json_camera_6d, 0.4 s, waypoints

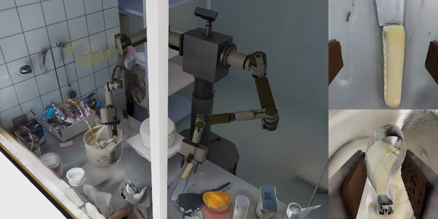R -302 158 1817, 12 99 -2, -49 4 -87, 31. L 144 340 1778, -17 88 45, -89 -33 31, 77. Camera 1366, 0 -83 -56
{"right": {"position": [-0.302, 0.158, 1.817], "rotation": [0.864, -0.118, -0.489, -0.487, 0.044, -0.872], "gripper": 0.031}, "left": {"position": [0.144, 0.340, 1.778], "rotation": [-0.416, 0.355, -0.837, -0.894, -0.328, 0.305], "gripper": 0.077}}

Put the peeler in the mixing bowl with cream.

{"right": {"position": [-0.307, 0.160, 1.822], "rotation": [0.859, -0.134, -0.493, -0.492, 0.048, -0.869], "gripper": 0.000}, "left": {"position": [0.144, 0.339, 1.778], "rotation": [-0.416, 0.355, -0.837, -0.894, -0.328, 0.305], "gripper": 0.075}}
